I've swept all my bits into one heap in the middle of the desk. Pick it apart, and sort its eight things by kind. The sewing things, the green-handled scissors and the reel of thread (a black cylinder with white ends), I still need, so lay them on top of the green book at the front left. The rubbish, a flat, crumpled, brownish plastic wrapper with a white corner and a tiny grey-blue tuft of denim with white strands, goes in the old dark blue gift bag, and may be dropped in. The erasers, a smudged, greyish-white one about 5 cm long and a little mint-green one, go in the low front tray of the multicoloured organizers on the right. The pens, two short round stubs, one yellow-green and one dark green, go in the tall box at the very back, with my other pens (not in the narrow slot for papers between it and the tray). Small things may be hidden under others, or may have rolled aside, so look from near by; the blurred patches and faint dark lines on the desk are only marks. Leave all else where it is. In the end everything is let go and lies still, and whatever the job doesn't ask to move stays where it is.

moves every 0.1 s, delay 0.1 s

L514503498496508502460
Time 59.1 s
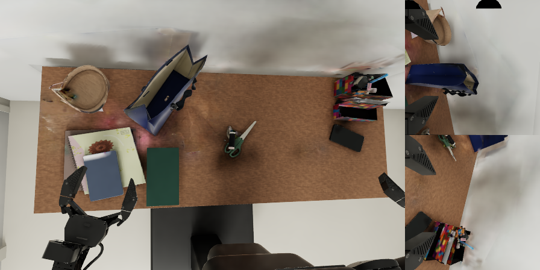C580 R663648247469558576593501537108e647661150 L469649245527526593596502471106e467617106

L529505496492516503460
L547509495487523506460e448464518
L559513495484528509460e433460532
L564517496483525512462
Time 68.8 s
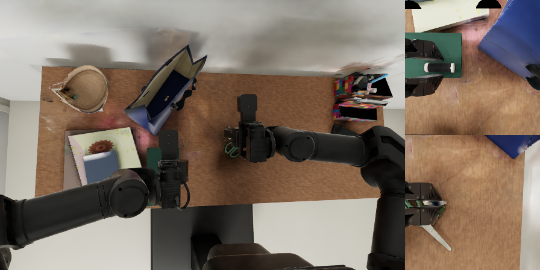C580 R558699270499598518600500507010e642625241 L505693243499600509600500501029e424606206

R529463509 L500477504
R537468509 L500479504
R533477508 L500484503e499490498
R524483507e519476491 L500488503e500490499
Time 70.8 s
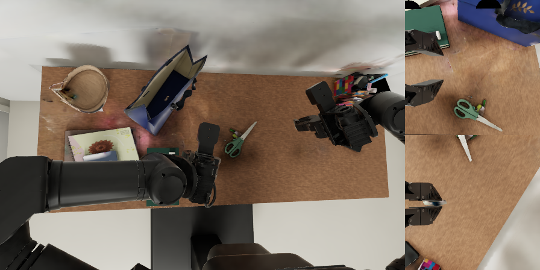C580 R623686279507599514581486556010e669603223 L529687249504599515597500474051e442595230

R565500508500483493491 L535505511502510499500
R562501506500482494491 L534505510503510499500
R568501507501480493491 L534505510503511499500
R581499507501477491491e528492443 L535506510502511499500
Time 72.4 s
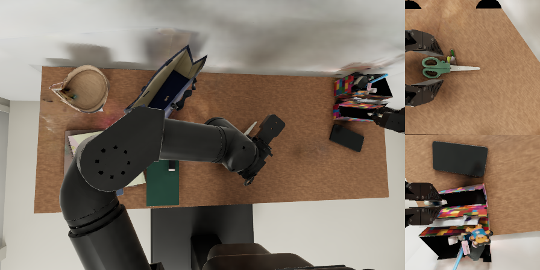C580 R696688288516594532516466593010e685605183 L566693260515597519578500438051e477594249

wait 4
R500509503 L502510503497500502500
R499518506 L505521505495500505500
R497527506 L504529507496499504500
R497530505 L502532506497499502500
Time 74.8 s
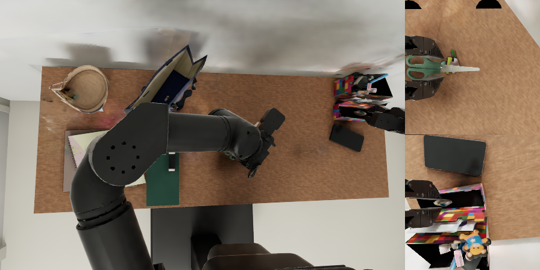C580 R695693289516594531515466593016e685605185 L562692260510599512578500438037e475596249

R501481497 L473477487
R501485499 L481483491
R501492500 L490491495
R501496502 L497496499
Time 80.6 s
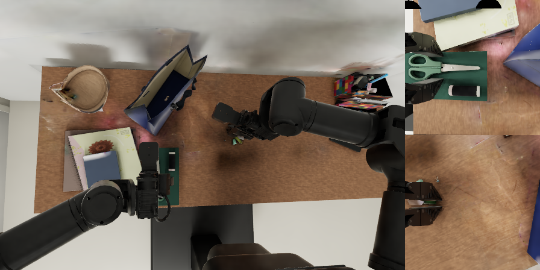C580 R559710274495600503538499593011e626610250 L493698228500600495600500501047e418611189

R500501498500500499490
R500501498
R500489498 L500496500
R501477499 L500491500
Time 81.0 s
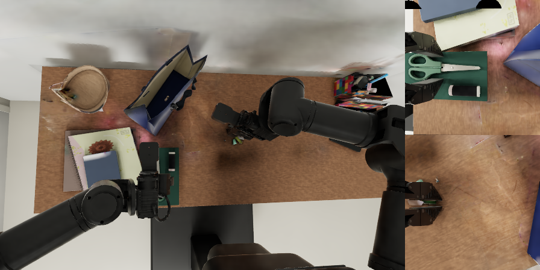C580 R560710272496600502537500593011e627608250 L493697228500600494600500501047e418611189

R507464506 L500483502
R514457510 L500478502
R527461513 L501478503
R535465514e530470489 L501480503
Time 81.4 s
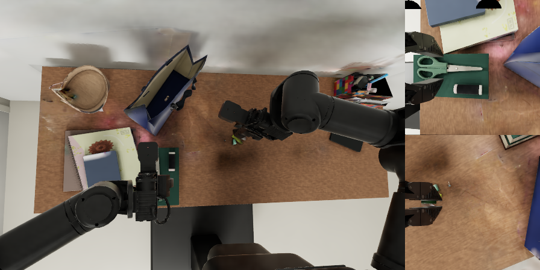C580 R565696273496600501537500593011e631601249 L493690227500600494600500501047e418610187

R531474512e525472490 L500484503
R524480512 L500488503
R512490506 L501494503
R504495504 L501497502
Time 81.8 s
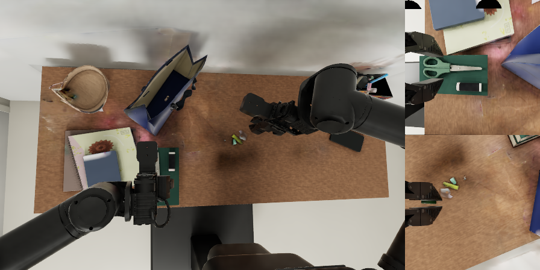C580 R575689276496600502538500593011e639595247 L493686228500600494600500501047e418610186

R500496503
R500496503
R500496503
R500498502
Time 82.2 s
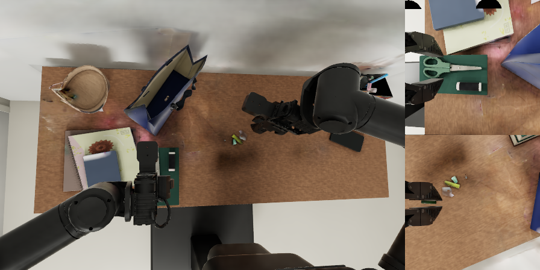C580 R575688276496600502537499593011e640594246 L493686228500600495600500501047e418610186

hold
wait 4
R508499501 L503501502
R515498502500499499490 L507501504
R533496504501498498490 L516503508501500500500
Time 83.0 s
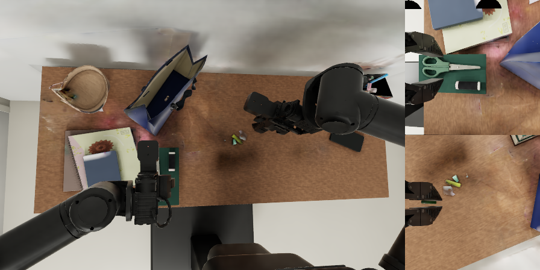C580 R580688277497600503536498593011e645593243 L495685230500600496600500502047e419607192

R546494505502498497490e530486482 L522504511
R558492506503498496490e536484475 L531506513
R564491507504496495490 L537508517501500500500
R566491505503497495490 L539508520
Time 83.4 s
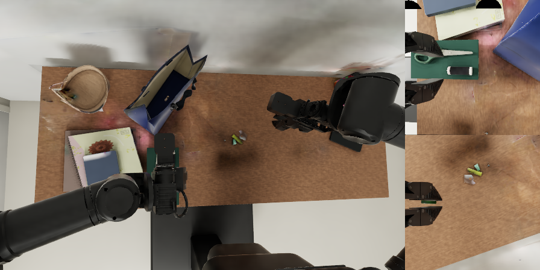C580 R601685280501600507532493594011e655590235 L507687236500600498600500502047e425602208

R565492503502497495490 L541507520
R565492505503497495490 L542507521501501500500
R565493505503497496490 L542508522502501500500
R565493504503497496490 L542508521
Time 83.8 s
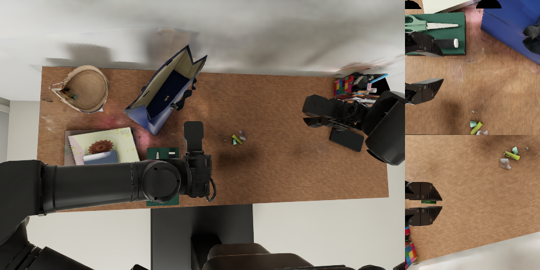C580 R628681283508599512526487596011e670588220 L524690245500600500600500501047e440598229

R566493503503497495490 L542507522501500500500
R565493503503497496490e527522453 L542507523502500500500
R565493504503497496490e524533452 L542508522
R565495504503497497490 L543508522501499500500e538522521
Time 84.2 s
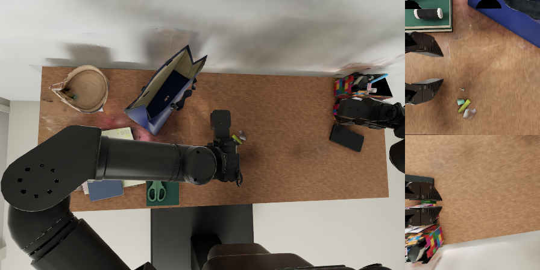C580 R655677286514597518518480596011e680594202 L542692254500600501600500500047e457600242

R565495507503497497490 L543507523502499500500e537526518
R564495515503498497490 L545508521
R562495521503497496490 L543507522501500499500
R558496531504497495490 L538507521
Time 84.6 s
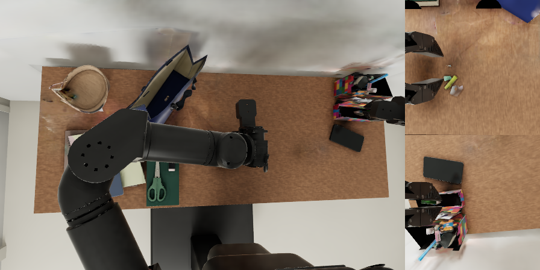C580 R681675292518596523510475596011e683601194 L560695263500600504600500501047e473607249

R553498540504497496490 L534507518501499500500e531521505
R542500547502497496490 L523505513e520523502
R536503551501498495490e480481552 L516505505
R523505541500498495490e481495544 L510503505
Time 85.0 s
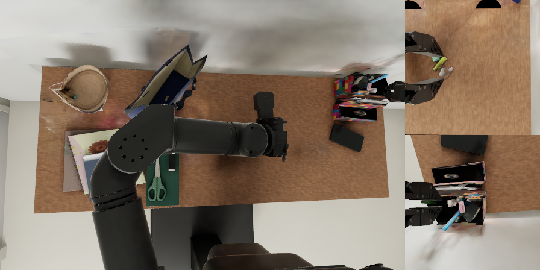C580 R698672313522593531504468595011e680594204 L570696269500600505600500502047e483612251

R511511529500499498490 L508502504
R505508513 L503502502e502508499
R502503503 L501502500e499508499
R500503499 L500502499
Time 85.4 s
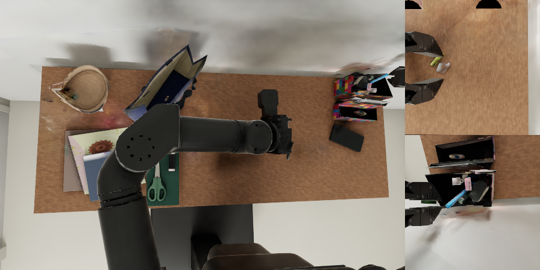C580 R701674320523592531503467594011e675593215 L572697269500600505600500501047e486613251

R500502499
R500502499
hold
hold
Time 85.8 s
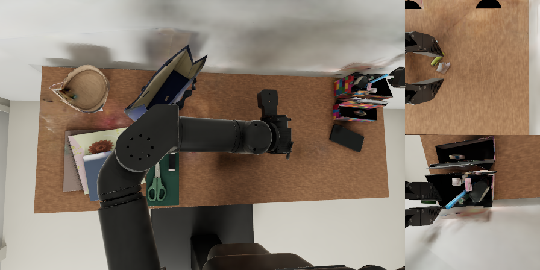C580 R701675320523592531503467595011e675594215 L572697269500600505600500501047e486615251

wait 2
R500512499 L501511501
R500524499 L503522502
R501535498 L502530500
R502540497 L501532499
R501533496 L500524499e503519497
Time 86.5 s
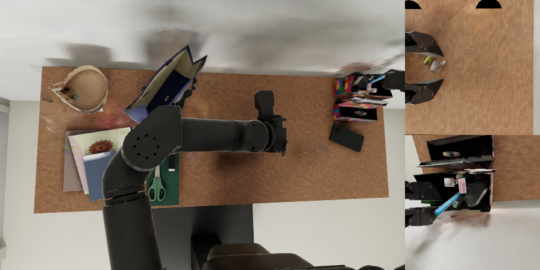C580 R701686321523592532503466594011e674596217 L573707271500600505600500502047e487619250

R501524497 L499517499e501516497
R501511499 L501508498
R501504499e501506499
R501500500500500500514 L501500500501500500460
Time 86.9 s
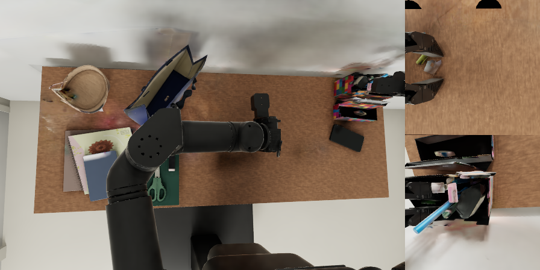C580 R701692320523592531502467595011e673599219 L573711271500600505600500502047e488623249

R501501499500500500508 L501500500501501500460
R502500498500500500505 L501500498500501500461
L500500499500500500468
L500500500500500500468
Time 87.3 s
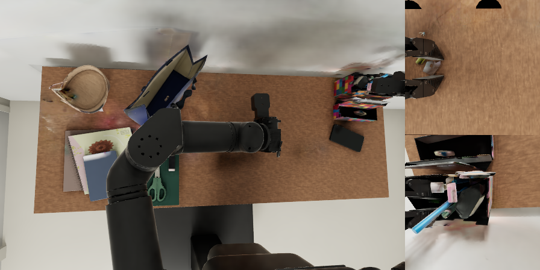C580 R701693320523592531503468595018e673600219 L573711271500600506600500501033e488623249

L500500500500500500468
R500493501 L500489500
R500487501 L500477500
R500477501 L498464504
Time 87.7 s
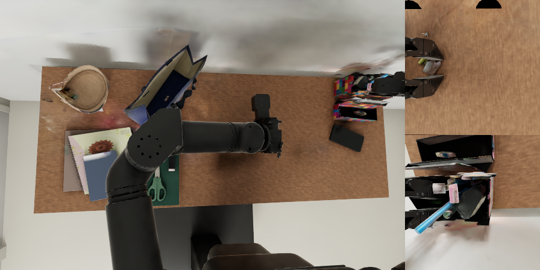C580 R701690320523592531503468595018e673599218 L573707270499600505600501501033e487621250

R500470501 L495458506
R500468502 L488457508
R500469503 L483457509
R500477502 L485466509
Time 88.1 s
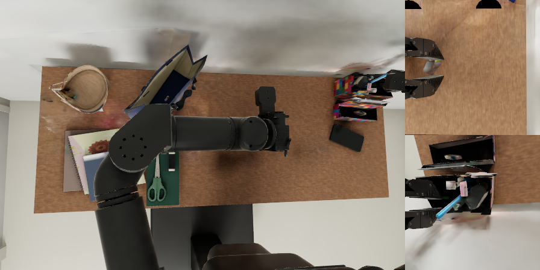C580 R701679319523593530503468595018e675596215 L567691272499600504600501501033e482614250

R500484502 L489474507
R500492500 L494487503
R500497501 L499494503
L501498501
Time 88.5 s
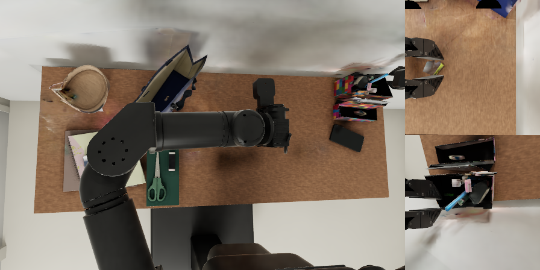C580 R701675320523592531503468595018e675595214 L565685273500600505600500501033e477610250

hold
hold
hold
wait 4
R495499482499502501510 L496493501501502500490
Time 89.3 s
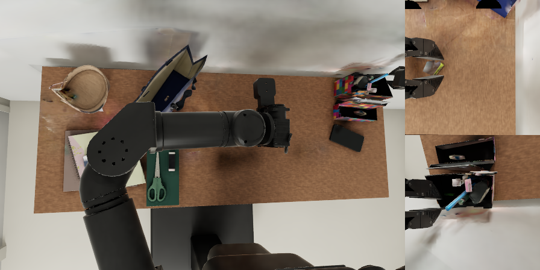C580 R701675320523592531503467595018e677595211 L565685274500600505600500501033e477609250

R489499464498504501510 L491487503503504500490
R478499452498505503508 L484475507506507499490
R468499447498506504500 L480467508508509499490
R458501451498506505500 L476460510510511499490e472466490
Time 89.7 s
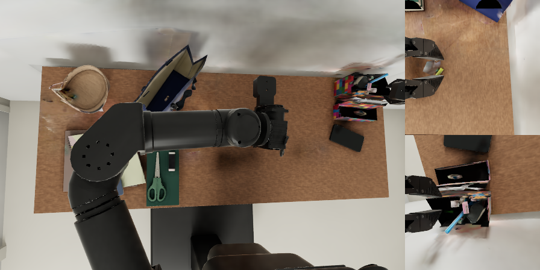C580 R695675301523594525512472595028e682599200 L559676275501599512600500492033e470604248

R450503457498507505500 L475457510510512499490e470463486
R444505465498507505500 L472456512511512499490
R440507471498506505500 L472458511510512498490
R438510476497506505500 L470459512510512497490
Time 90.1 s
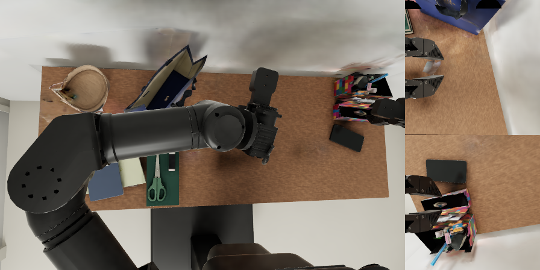C580 R674677285519596520526476594028e683602194 L548658279507596525596500473033e457593241

R436512481496506504500 L468460514510512496490e466478473
R436512483496505503500 L464465514510511496490e466482470
R437510485497505503500e485500542 L459469516510510497490
R437511486498505504500e482514543 L457477516508510496490
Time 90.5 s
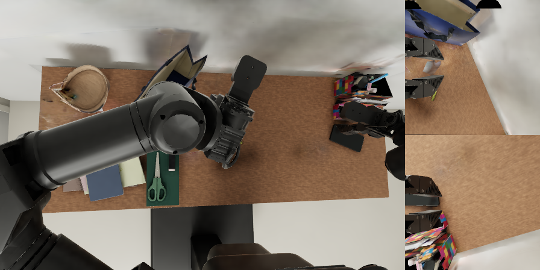C580 R649681279515598514536481591028e679597206 L534644285518591536590500455033e444588230

R430516482497507506500 L456479519508510495490
R428515482496506506500 L454485519507509496490
R428511484497508505500e465498549 L453491519506508496490
R417511481497509506500e461498549 L456496517505507496490
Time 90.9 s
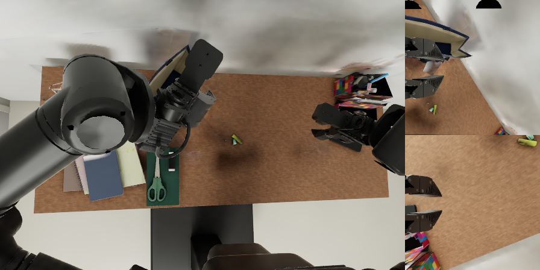C580 R629687274510599511544486589028e671599221 L515637293530585543581501442033e433591220

R408511478496510507500e457496549 L460498515504505496490
R403511476496511507500e455495547 L472500510502504497490
R406512477496513506500e453497543 L480501506501503498490
R415512480497512505500e455501537 L491501502e496497492
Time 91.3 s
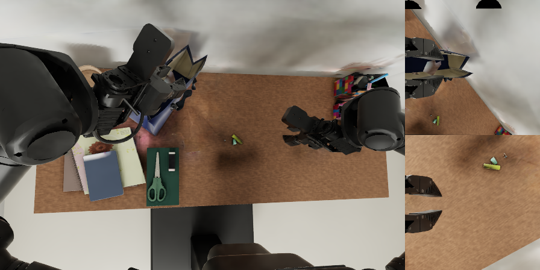C580 R597691267501600507555494583028e659599234 L503636298536582544577500436033e428595214

R431514482497509503500e462506528 L497502500e497494494
R454511486498505502500
R467509489499503502500 L499502500
R480506494
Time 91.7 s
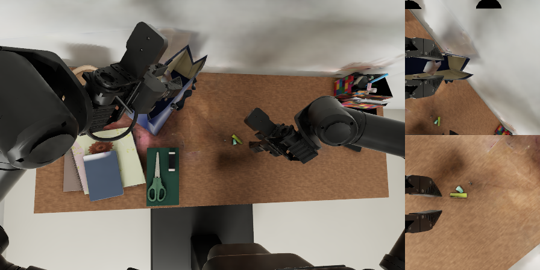C580 R575695262497600505564498577028e647600243 L502637298537582544577500436033e428595213

R489504495499501501500
R496502497
R499501499
hold
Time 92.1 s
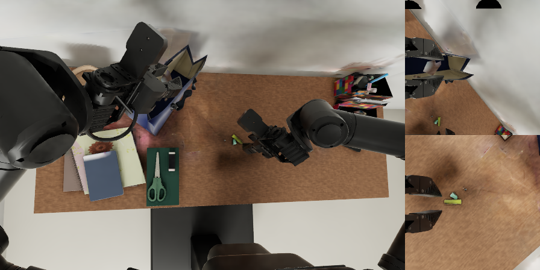C580 R572696261496600504564499577028e644602244 L502637298536582544577500436033e428595213

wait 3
R500512499 L500503500
R499523499 L499506500
R499530497 L500507499
R499532498 L500508499
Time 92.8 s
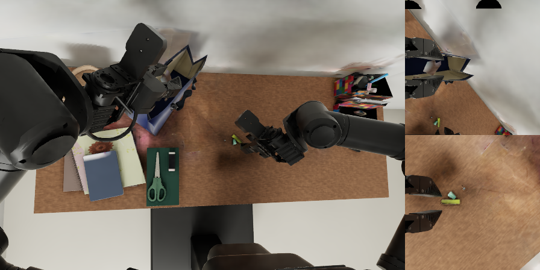C580 R571703261496600505564499577028e644605245 L502638298536582545577500436033e427595212

R500525498 L500508499
R500517498 L500508499
R499508500 L500505499
R500503499 L500503499
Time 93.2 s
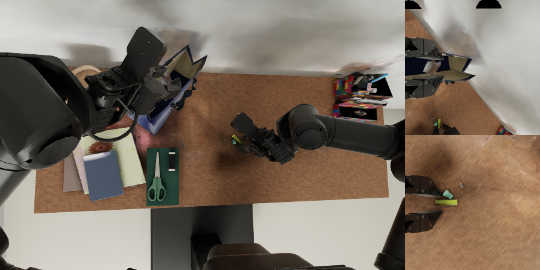C580 R571711261496600504564499576028e642610245 L502640298536582545577500436033e427596212

R500500500500500500472 L500502499500500500518
R500500500500500500472 L500502499500500500518
R500500500500500500482 L500502500499500500515
R500500500500500500486 L500501500499500500507
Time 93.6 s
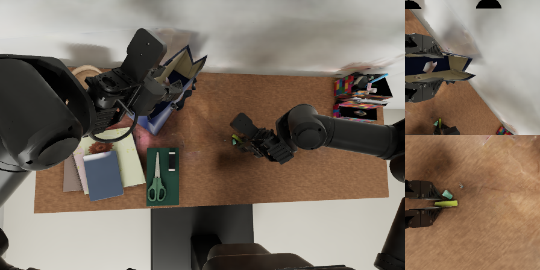C580 R571711261496600504564499576015e642610245 L502640298537582545577500436048e427596212

R500500500500500500486
R500500500500500500486
hold
hold
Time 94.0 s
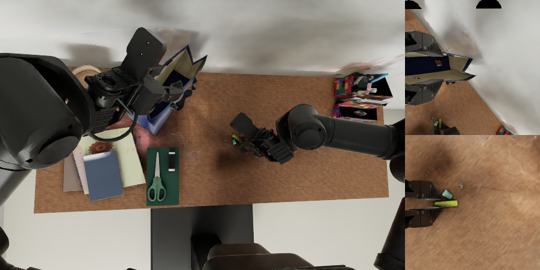C580 R571711261496600504564499576015e642609245 L502640298536582544577500436049e427596212

R500488500 L504498498
R501475500 L507496497
R508465505 L510493496
R514460509e516484493 L512490495e502490500
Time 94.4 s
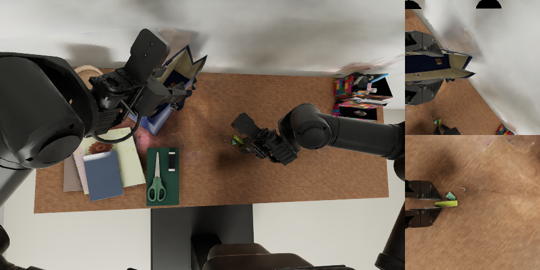C580 R572703260496600503564500577015e645606244 L504639296537582544577499436049e428595213

R526463513e522486488 L512489495e502489500
R533468515 L511490495
R530476513 L508492496
R521482511 L506494498
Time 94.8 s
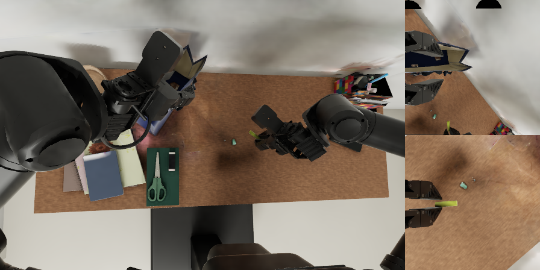C580 R584691264496600503564500577015e652601240 L509636294537582544577499436049e428592213

R511490506 L503496499
R503495505 L501498500
R500498502
R500499502
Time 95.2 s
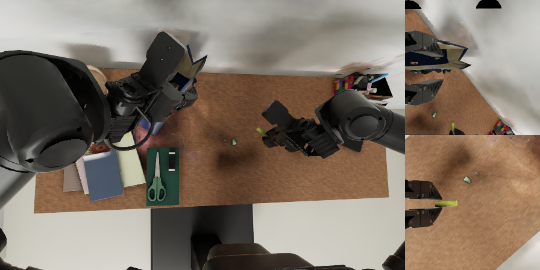C580 R586689265496600504564500576015e655599238 L509635294536582544577500436049e429592214

R500498501
R500498501
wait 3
R508499502500499499490 L507500495499498501478
R515498503500498499490 L513501490498497502478
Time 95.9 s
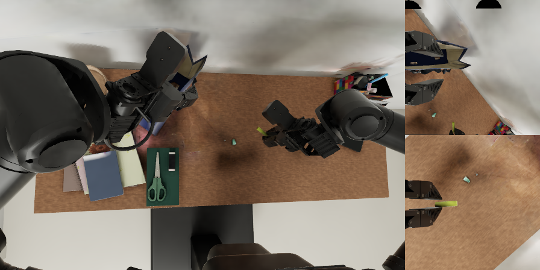C580 R587688265497600503563499577015e656599237 L510635293535582544578500438045e429591215

R533496508501496498490 L521504484497497503484
R547494510501494497490 L526507480496496503494
R557492512501494497490 L530512477494495504500
R562492512501493497490 L530515477493494505500
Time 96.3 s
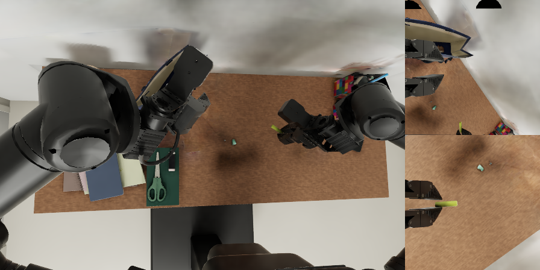C580 R606686269501600505556496583015e663599231 L521637285529586541583499444029e433588219

R564492511502492497490e530496465 L529520477493495505500
R563492511502491497490 L528523478494494505500
R570490512503490496490e532484451 L526528479493494505500
R579488513503488495490e533487442 L525532479492495505500
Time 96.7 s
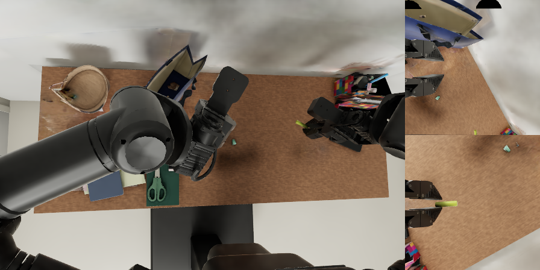C580 R627684275503600507549492587015e672598218 L533646277519592535588500452029e440585226

R587486511502487494490e533497435 L521536482492494504500
R591486508501486494490e530511432 L519538483492494503500
R596488506500485493490e525522432 L517540485492494503500e521505519
R600490504500485492490e519526437 L515541486492495504500e522508519
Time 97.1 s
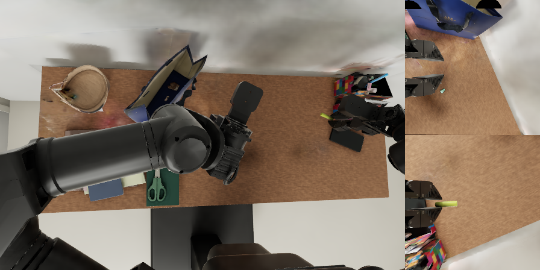C580 R650679282505599514536485592015e680599202 L541660271512596527592500461029e449587234

R603493502500487492490e513523448 L514541487492495504500
R594497502500491494490e507515465 L514541488492494503500
R573495514501493496490 L514541488493494502500
R562491525503491496490 L513541488492494502500
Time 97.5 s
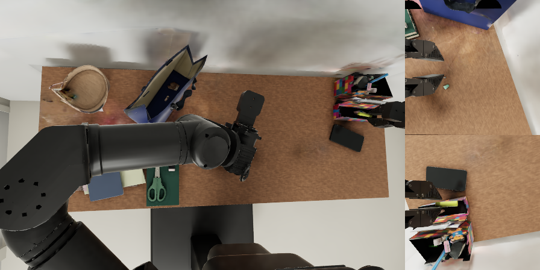C580 R686676286511598517518482597015e684603190 L547676266506598518595500469029e458592241

R556491536504491496490 L513540488492494502500
R550492544503492497490 L513538489493494502500
R534493554502492497490 L511532490494496502500
R524496558502492497490 L508526492495497501500e512524506
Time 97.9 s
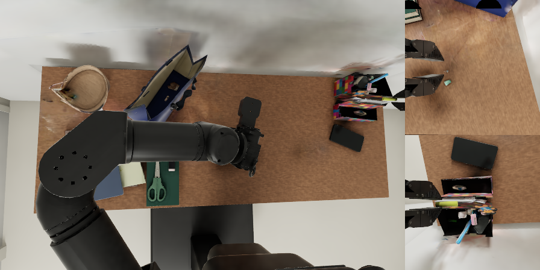C580 R705671305512596524503475597015e680600203 L552691262502600509597500476029e465599246

R511499546501494497490 L505517495496497501500e506520503
R507501532500498497490 L505511496497498500500
R503504515 L505504499
R501504504e494507509 L502501500
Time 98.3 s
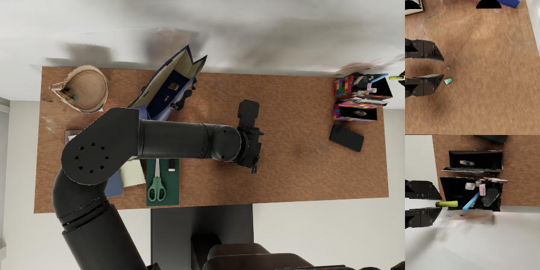C580 R708670320513595527496473596015e671598221 L554696261501600505598500478029e468604247

R501503499
R500502499
R500502499
R500502499
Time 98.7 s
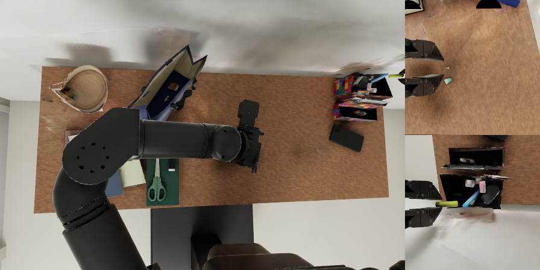C580 R708671320513595527497473596015e670599223 L554696261501600505598500479029e468604247

hold
hold
hold
hold
